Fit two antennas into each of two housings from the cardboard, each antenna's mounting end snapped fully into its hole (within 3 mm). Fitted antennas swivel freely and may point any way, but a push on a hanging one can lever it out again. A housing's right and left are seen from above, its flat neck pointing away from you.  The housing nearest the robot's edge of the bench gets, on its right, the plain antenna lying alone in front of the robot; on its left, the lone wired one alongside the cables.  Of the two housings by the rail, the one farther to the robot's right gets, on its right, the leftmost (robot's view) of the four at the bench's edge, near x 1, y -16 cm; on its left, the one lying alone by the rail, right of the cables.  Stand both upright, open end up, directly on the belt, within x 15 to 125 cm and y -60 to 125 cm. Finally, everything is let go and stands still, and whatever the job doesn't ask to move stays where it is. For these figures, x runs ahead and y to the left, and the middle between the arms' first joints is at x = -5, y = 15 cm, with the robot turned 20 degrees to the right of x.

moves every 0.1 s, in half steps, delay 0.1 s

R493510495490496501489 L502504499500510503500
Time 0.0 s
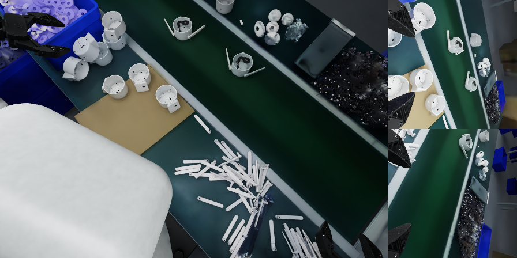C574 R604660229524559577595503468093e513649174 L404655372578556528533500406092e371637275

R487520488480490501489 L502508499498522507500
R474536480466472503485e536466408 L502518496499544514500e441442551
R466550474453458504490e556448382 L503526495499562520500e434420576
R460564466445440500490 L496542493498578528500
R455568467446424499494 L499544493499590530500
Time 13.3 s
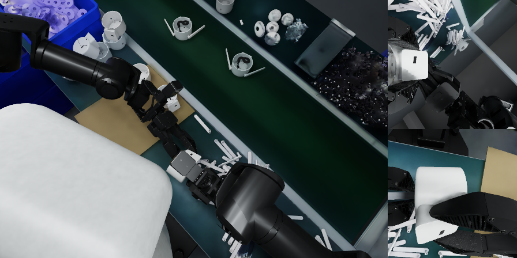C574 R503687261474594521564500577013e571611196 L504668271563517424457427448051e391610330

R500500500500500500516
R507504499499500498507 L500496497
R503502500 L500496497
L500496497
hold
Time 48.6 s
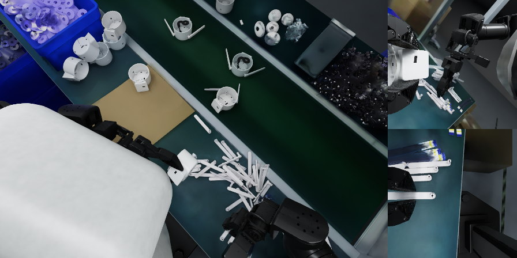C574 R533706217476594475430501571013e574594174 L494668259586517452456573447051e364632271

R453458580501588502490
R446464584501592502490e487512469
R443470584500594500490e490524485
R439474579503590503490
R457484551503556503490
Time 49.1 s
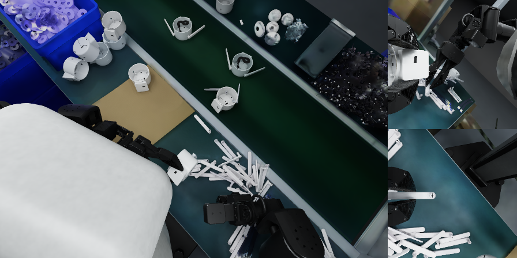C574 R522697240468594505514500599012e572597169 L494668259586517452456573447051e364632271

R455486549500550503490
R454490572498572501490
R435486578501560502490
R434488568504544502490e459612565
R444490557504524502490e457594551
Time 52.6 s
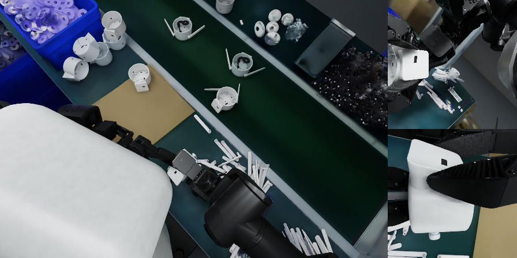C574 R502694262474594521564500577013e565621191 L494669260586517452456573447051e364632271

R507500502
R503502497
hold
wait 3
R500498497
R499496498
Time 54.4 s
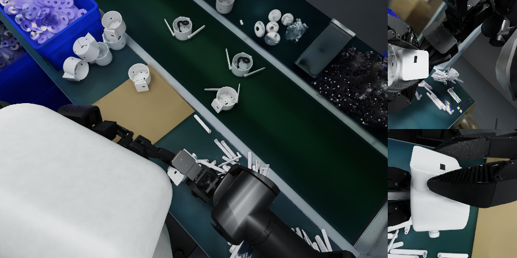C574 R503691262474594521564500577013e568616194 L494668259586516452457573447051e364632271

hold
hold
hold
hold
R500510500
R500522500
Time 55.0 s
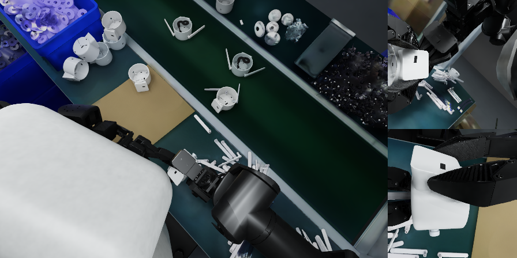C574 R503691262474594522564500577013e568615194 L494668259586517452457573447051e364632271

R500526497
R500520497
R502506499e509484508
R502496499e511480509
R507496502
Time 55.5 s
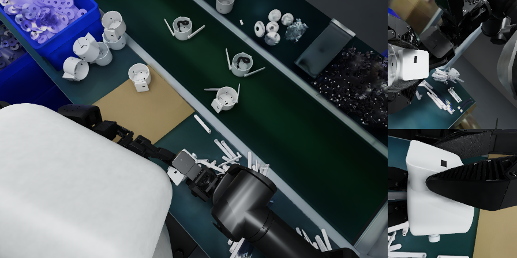C574 R503694262474594522564500577013e569614194 L494668260586517452456573447051e364632271

hold
hold
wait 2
R499498498
R499496498
R500494500
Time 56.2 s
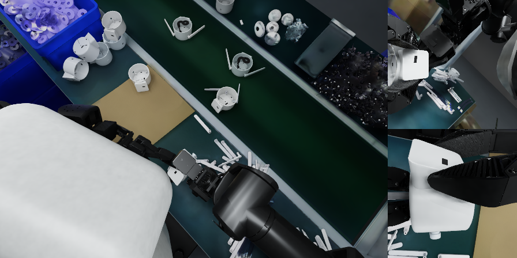C574 R503694262474594521564500577013e570612195 L494668259586517452456573447051e364632271

R501492502
R501492502e508482509
R500492503e511478512
R504494502
R501492502
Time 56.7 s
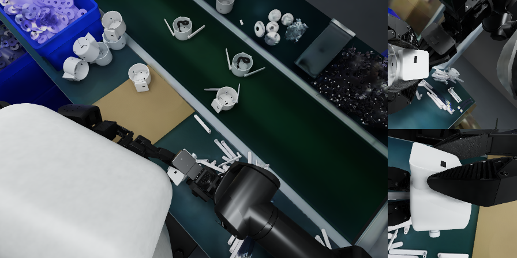C574 R503692262474594521564500577013e571610196 L494668259586517452456573447051e364632271

R500492500
R500490503
R500492503e507486508
R500496503e505486506
hold
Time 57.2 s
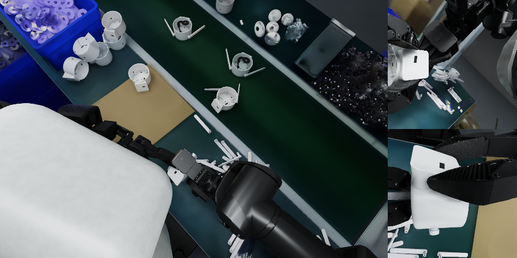C574 R503690262474594522564500577013e572609197 L494668259586517452456573447051e364632271

hold
hold
hold
R500492500
R500486500
R501482502
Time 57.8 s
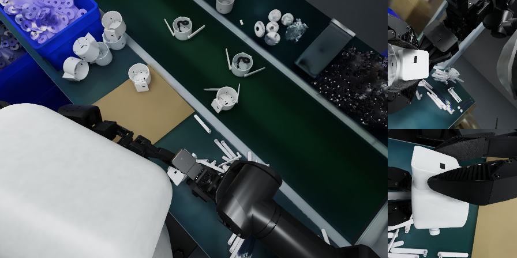C574 R503690262474594521564500577013e572607198 L494668259586517452456573447051e364632271

R500480503
R500486503e507482508
R500492506e507482508 L501504502
R500496503 L500502500
R500496503
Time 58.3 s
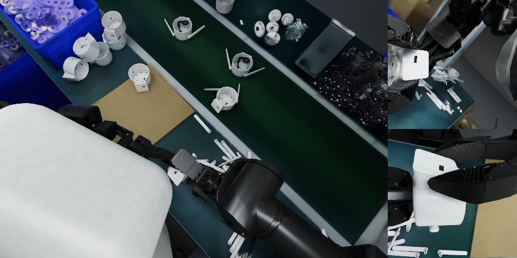C574 R503687262474594521564500577013e573605199 L494668259586516452457573447051e364632271

R500498503
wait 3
R498498501500500500519
R498498501500500500519
R500498503500500500516
R500502497500500500507 L500494497
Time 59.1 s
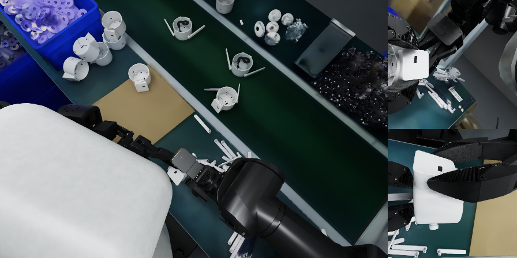C574 R503687262474594522564500577027e573605199 L494669260586518452456573447051e364632270

L500494497
R499502496 L500496500
R499502496 L500496500
hold
R502500499
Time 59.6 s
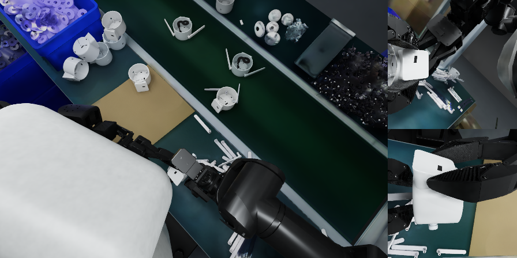C574 R503687262474594522564500577031e573604198 L494669259586517452456573447051e364632270

hold
R506496495
R512490489
R531484478e517458464 L501500502
R543478468e520444440 L500500503
R566476451 L499502530509498513490
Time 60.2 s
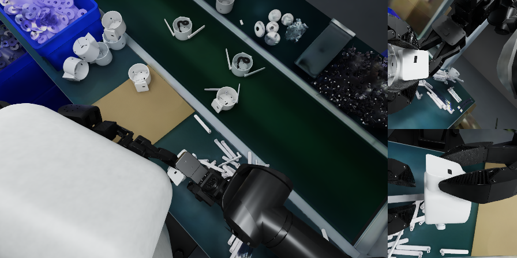C574 R508684258474594521564500577031e574599190 L494668259586517452456573447051e364631271

R572472443 L500504555515494527490
R572472443 L501498595523490541490
R562474449 L499500618526488551490
R545480463 L501496635532486555490
R530484474 L503496638534486555490
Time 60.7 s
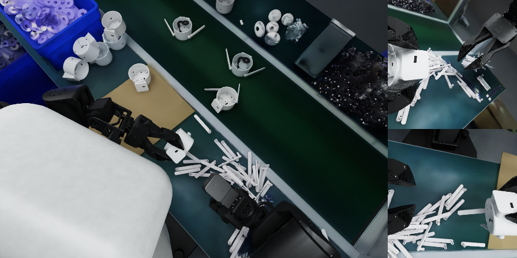C574 R523678246474594521564500577031e574587168 L493672280576553464436561454051e364629278

R514490488 L505494639534486555490
R505496496 L506496638533488553490e603542606
L505500639533488553490e617526616
L504506642532486555490
L500510643531488557490
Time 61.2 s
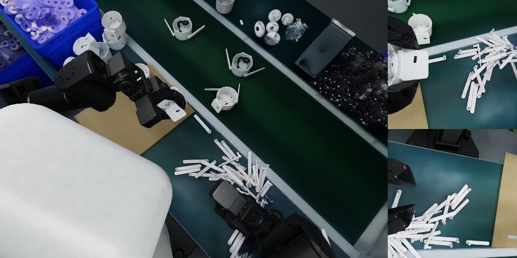C574 R526677243474594521564500577031e572584162 L490675315539592493415533458051e384635301

L497512646530488559490
L493514647528486553490e594402635
L485514656529486549490
L479516656520484533490
L483518650510484518490
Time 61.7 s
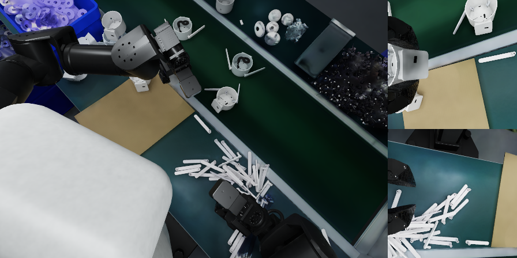C574 R525677244474594522564500577031e572584162 L488679351494598518412503453051e408622328

L483520648504482507490e531462526
L484520644503482503490e535462525
L483532618503486503490
L487550586501488502490
L494574542498494501490
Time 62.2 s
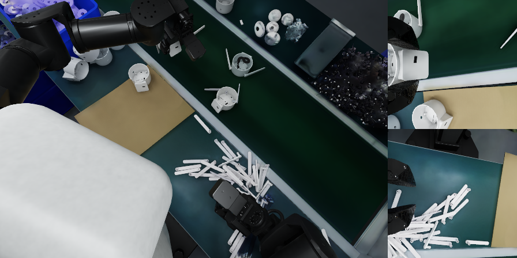C574 R525677244474594522564500577031e572584162 L484687383487597520418501442051e416614333

L496586517
L497568500
L493544495
L497520500501504502490
L495514497501510502490
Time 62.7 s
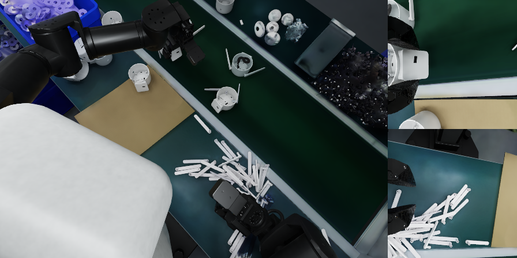C574 R525677244474594522564500577031e572584162 L484702387487597519418500442051e420617331

L486508493500534500490
L478502493500554500490
L465500496501566502490
L465500496501572502490
L466498500501574502490
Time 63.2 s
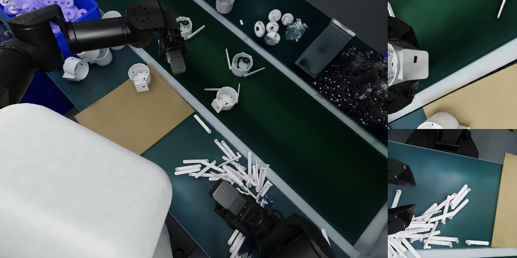C574 R525677244474594522564500577031e572584162 L481703385496597523402501481051e411614333

L473496508501574502490
L491498508501566502490
L507500508503556503490
L527502495501550502490
L538506486500548500490
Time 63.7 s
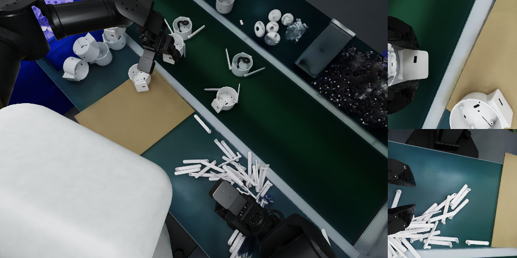C574 R525677244474594522564500577031e572584162 L479704384510597521409500541051e408607336

L543512479500544500490e538506501
L543516476501538502490e538510498
L545524469500532500490
L538528467500530500490
L527534474501524502490
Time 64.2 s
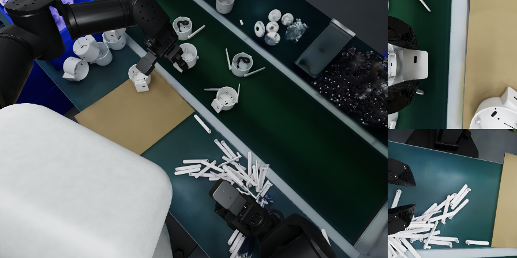C574 R525677244474594522564500577031e572584162 L489708377517597516429501571051e416608336

L523540477503520500490
L518544484502514499490
L511546488500510500490
L503536495
L502526499
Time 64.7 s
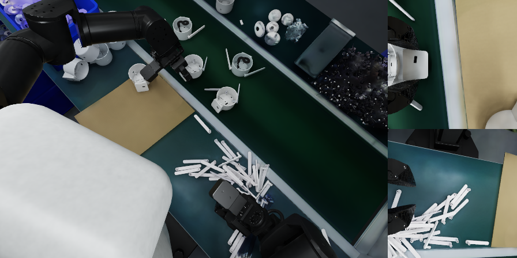C574 R525677244474594522564500577031e572584162 L494719372519597514441501580051e422611335

L500514503
L498510501
L500504503
L500502503
L500502503
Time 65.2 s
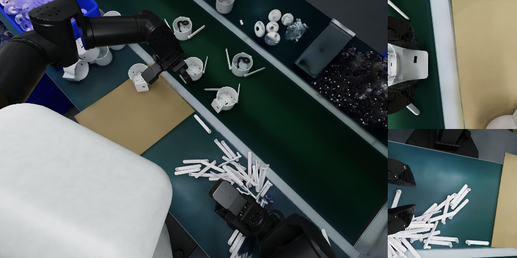C574 R525677244474594522564500577031e572584162 L494721372519597514440500580051e423612334

L500502503
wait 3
L498500501500500500519
L500500500500500500519
L500498500500500500519
L500496500500500500510
L496480498500500500513
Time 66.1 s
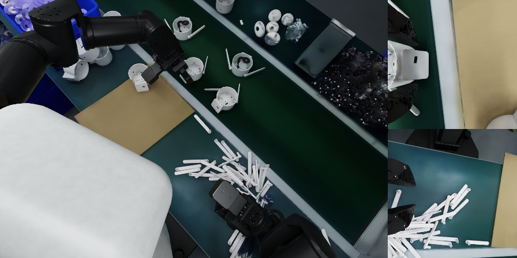C574 R525677244474594522564500577031e572584162 L494721372519597514440500580070e422611335

L495464497500500500510
L490438495500500500510
L491420492502502499506
L488410489
L484412485
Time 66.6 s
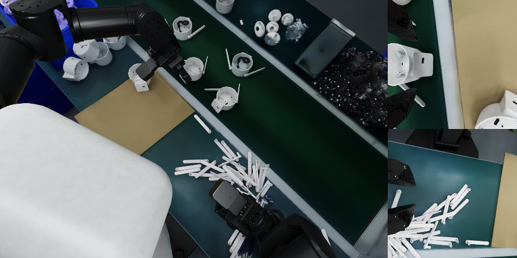C574 R525677244474594522564500577031e572584162 L491707369518597514440500580082e415607337

L487430485
L489448488
L493470492
L496484498
L500492500
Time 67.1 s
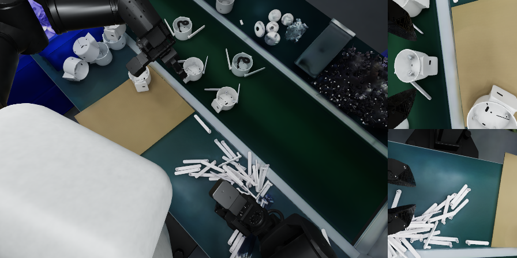C574 R525677244474594522564500577031e572584162 L488697366519597514441500581082e408603338

L503496500
L503496500
L503496500
L501496502
hold
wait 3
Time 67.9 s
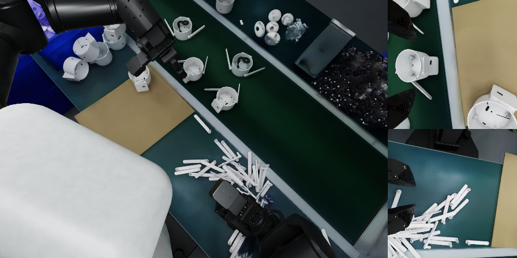C574 R525677244474594522564500577031e572584162 L488696366519597514441500581082e407603338

hold
hold
hold
hold
hold
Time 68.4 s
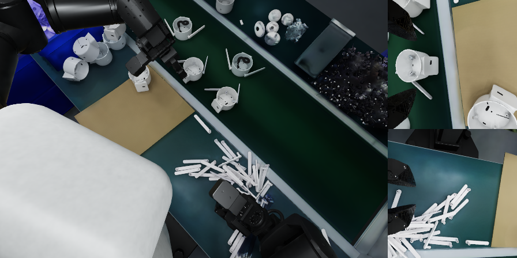C574 R525677244474594522564500577031e572584162 L488696366519597514441500581082e407603338

hold
hold
hold
hold
hold
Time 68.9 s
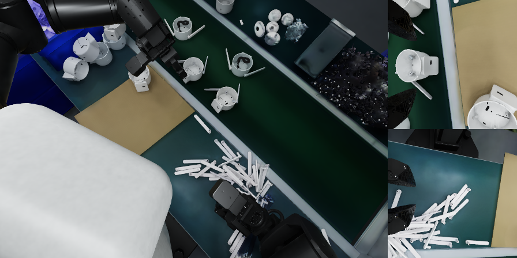C574 R525677244474594522564500577031e572584162 L488696366519597514441500581082e407603338

done
